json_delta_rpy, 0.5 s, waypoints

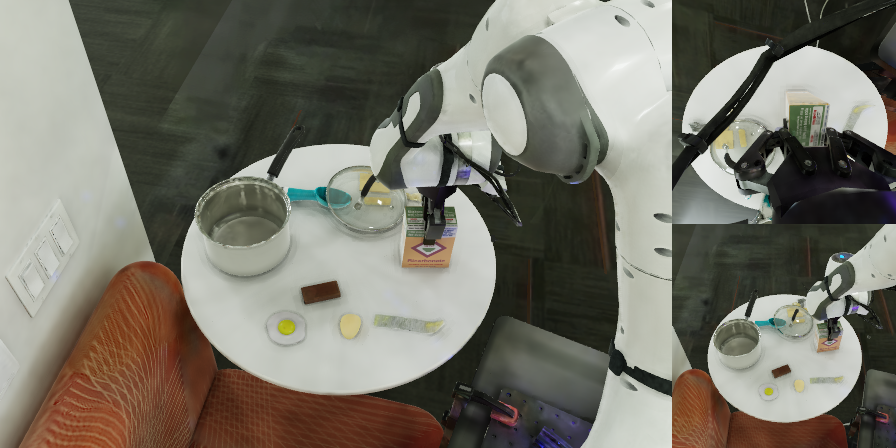R 364 -377 85, 0 0 -100, -43 90 0, 51. Camera 186 381 970, 29 -59 -75, -90 -44 0

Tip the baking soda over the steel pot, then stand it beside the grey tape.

{"arm": {"position": {"x": -0.4, "y": 0.7, "z": 103.6}, "grip": 0.12}}
